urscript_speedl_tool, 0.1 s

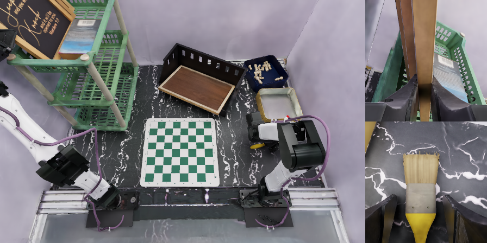R 424 929 441, 87 45 20, 23 -1 -97, 60. L -501 409 535, -2 -9 100, 87 -49 -3, 14. Camera 948, -1 86 50, 100 2 0

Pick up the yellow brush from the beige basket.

speedl(in_tool([0.002, -0.002, 0.004, 0.00, 0.00, 0.00]), a=5) # right
rq_move(91) # right
speedl(in_tool([0.000, 0.000, 0.000, 0.00, 0.00, 0.00]), a=5) # left
rq_move(255) # left
